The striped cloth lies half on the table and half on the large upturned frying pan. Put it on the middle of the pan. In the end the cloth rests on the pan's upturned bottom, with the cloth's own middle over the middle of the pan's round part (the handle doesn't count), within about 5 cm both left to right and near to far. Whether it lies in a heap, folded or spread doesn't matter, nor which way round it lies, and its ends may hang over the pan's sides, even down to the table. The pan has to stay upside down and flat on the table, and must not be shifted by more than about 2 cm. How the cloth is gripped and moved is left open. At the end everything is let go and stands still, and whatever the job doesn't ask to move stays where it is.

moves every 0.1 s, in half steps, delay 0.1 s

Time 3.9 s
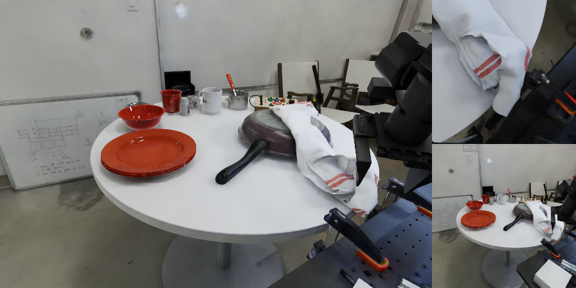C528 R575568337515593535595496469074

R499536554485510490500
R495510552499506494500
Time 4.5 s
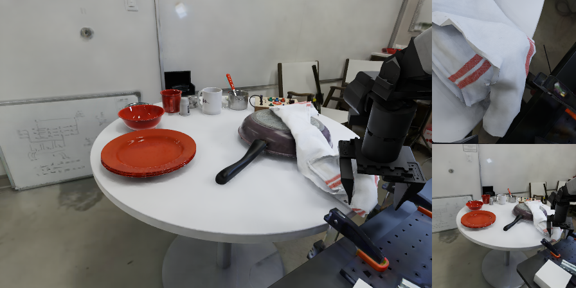C528 R577579341523596519592485465074

R494500536508496501500
R494498538510496501500
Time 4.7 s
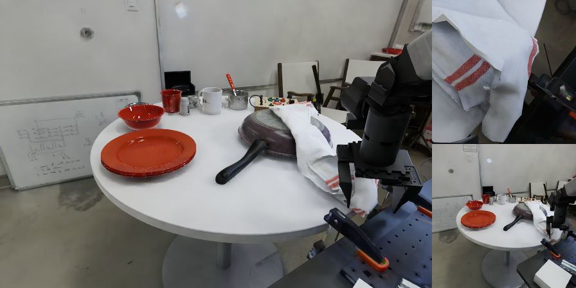C528 R577581341523596518592484465074

R494500536510496501500
R497502532508496501500
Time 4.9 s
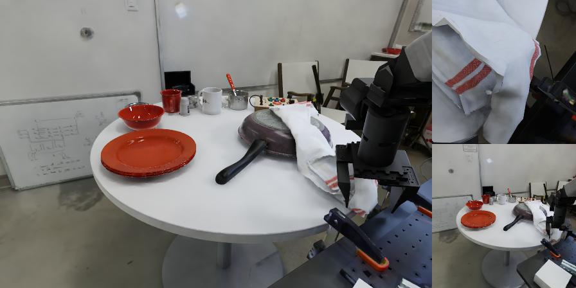C528 R577582342523595519592485465074

R497506528506496501500
R499506526506496501500
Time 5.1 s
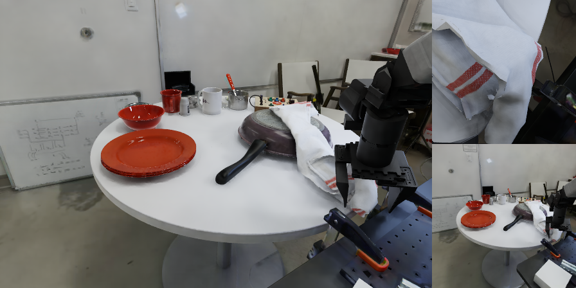C528 R577583343523595520592485465074

R500502522
R500496518
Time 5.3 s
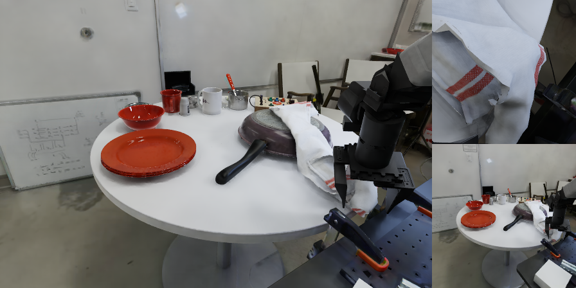C528 R577584344523595520592485465074

R498496516
R498496516
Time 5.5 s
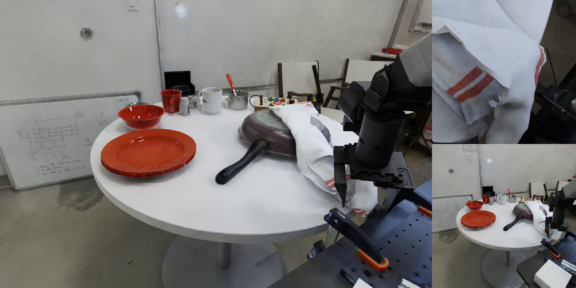C528 R577584344523595520592485464074

R498496516
R498496516
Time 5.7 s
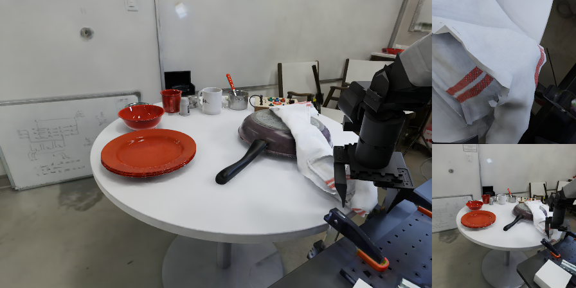C528 R577584344523595520592485465074

R499496514
R499494512
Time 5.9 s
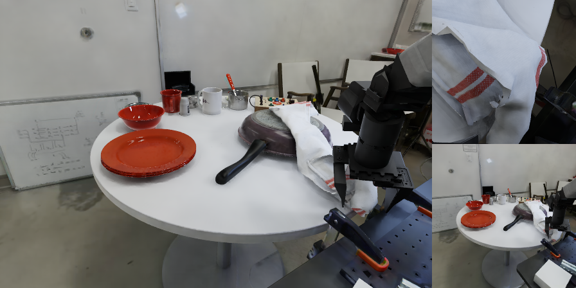C528 R577584345523595521593485465074

R499494512
R497494512
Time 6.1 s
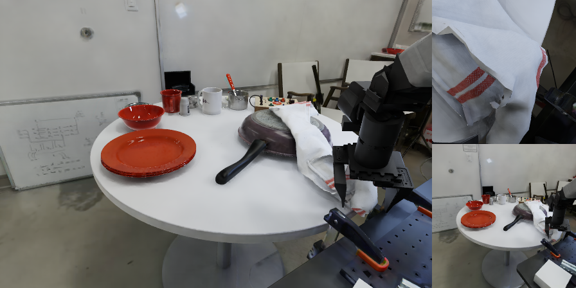C528 R577584345523595521593485466074

R497494510
R497496506
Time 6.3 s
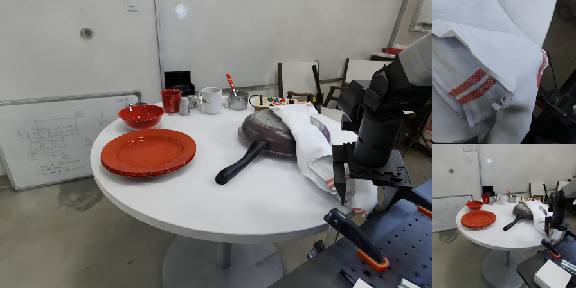C528 R577584346523595522593485466074

hold
hold
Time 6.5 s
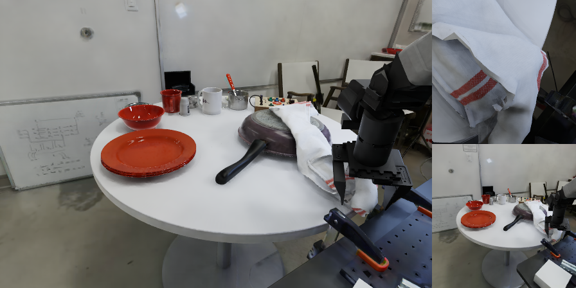C528 R577584346523595522593486466074

hold
hold
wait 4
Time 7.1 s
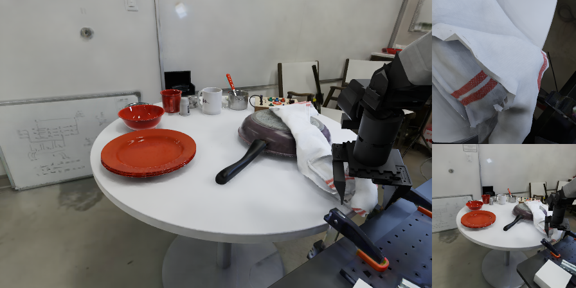C528 R577584346523595522593486466074

hold
hold
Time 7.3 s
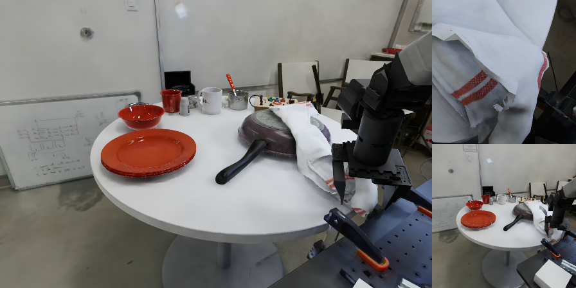C528 R577584346523595522593486466074

hold
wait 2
R498502502500500500460
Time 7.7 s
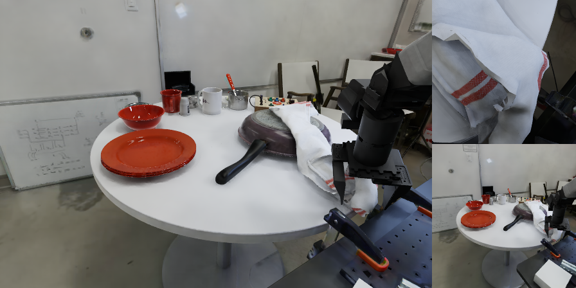C528 R577584346522595522593486466074

R498504502500500500460
R498506502500500500460
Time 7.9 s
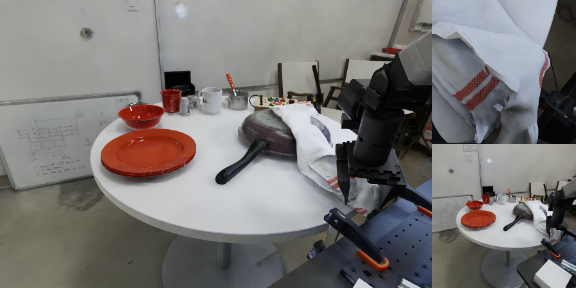C528 R577584346522595522593486466049

R498510500500502500462
R500510500498500500463
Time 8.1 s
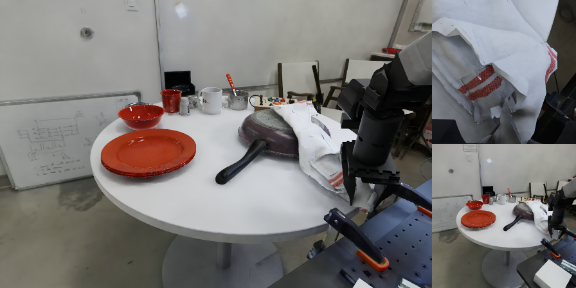C528 R577584347522595523593487466037

R500510498498500500463
R500508498498500498463
